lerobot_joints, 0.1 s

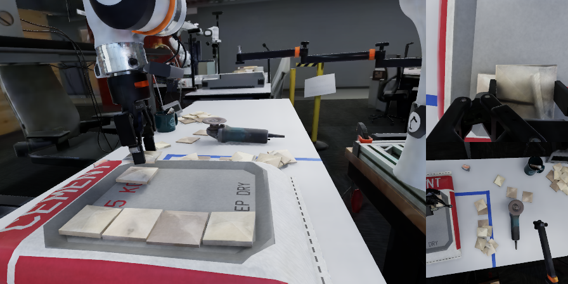R joints 16 24 -12 -118 11 135 -13, 558 54 132, -12 5 -99, -16 99 7, 67. Camera 307 488 310, 22 -92 -31, -97 -22 -6
{"j1.pos": 15.6, "j2.pos": 24.4, "j3.pos": -11.5, "j4.pos": -118.1, "j5.pos": 10.6, "j6.pos": 135.3, "j7.pos": -12.5, "grip.pos": 76}

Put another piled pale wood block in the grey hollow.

{"j1.pos": 20.0, "j2.pos": 33.9, "j3.pos": -11.2, "j4.pos": -106.2, "j5.pos": 9.2, "j6.pos": 128.6, "j7.pos": -0.1, "grip.pos": 54}
